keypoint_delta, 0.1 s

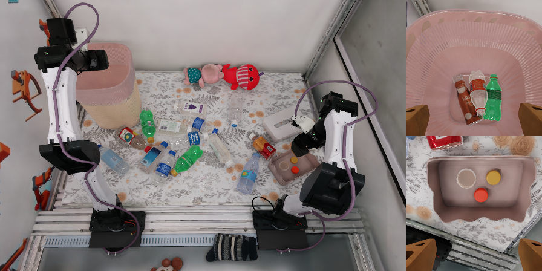R 389 775 388, -1 100 -1, 90 1 43, 69. L -379 596 627, -11 71 70, 99 1 16, 75. Camera 958, 2 87 49, 100 -2 0

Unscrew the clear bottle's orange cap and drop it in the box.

R500500500496500498504500502 L499501502505501500496500499
